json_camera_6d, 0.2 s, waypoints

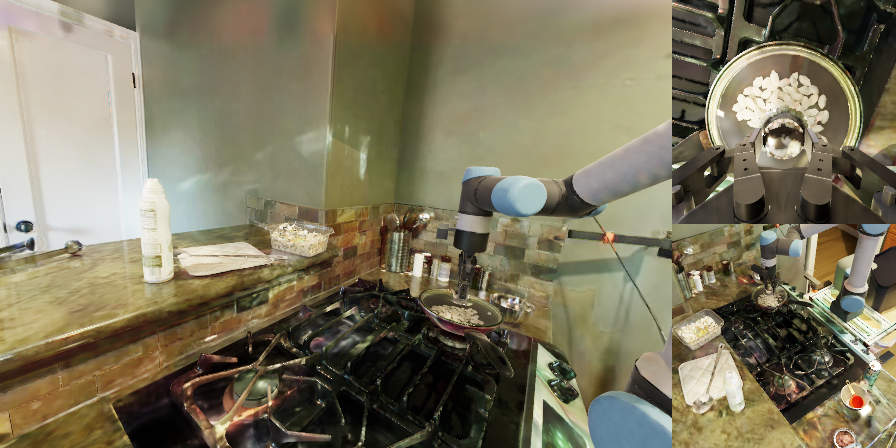R 320 166 686, -7 98 18, 40 -14 91, 44. Camera 414, 7 -98 -19
{"arm": {"position": [0.320, 0.166, 0.686], "rotation": [-0.915, -0.134, 0.382, 0.399, -0.141, 0.906], "gripper": 0.044}}

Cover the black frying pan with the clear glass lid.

{"arm": {"position": [0.320, 0.164, 0.686], "rotation": [-0.915, -0.134, 0.381, 0.398, -0.142, 0.906], "gripper": 0.056}}
